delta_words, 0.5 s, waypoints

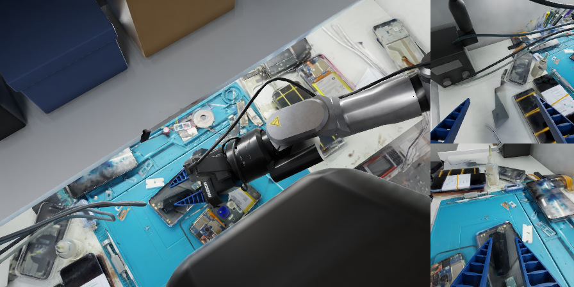R -81 763 146, -81 50 -31, -35 0 94, 35. L -402 638 -136, -15 56 81, 98 1 17, 101. Camera 793, 0 95 32, 100 0 0

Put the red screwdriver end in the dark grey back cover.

R left 23 up 16 away 119 tipaway 1 cw 30 tipright 10 close 1
